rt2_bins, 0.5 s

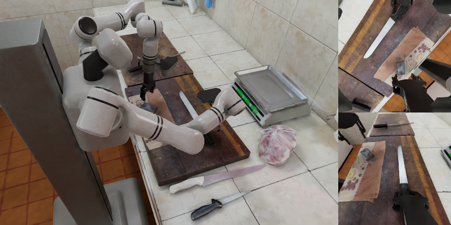R 402 -40 56, -1 49 -87, 100 1 0, 33. L 205 163 145, -8 10 -99, -77 -64 -1, 62. Camera 14 -704 867, 23 69 -69, 95 -32 0

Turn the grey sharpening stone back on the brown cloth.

0 128 129 126 127 127 127 0 125 134 114 128 128 128 0
